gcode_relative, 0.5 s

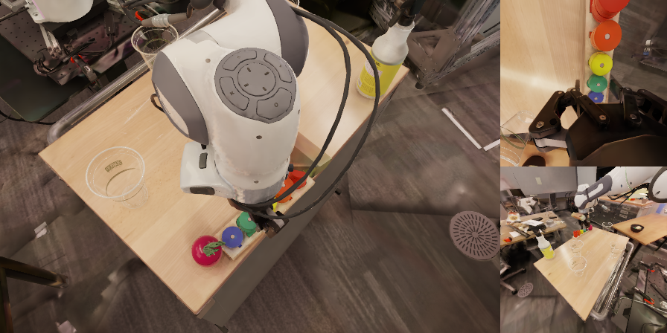R 769 -121 42, -3 0 -100, 100 -7 -3, 62. Camera 897 -267 601, -30 34 -89, 74 67 1

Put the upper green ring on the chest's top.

G91 G1 X0.3 Y-0.2 Z0.4 A0.1 B0.1 C0.0 S61.7
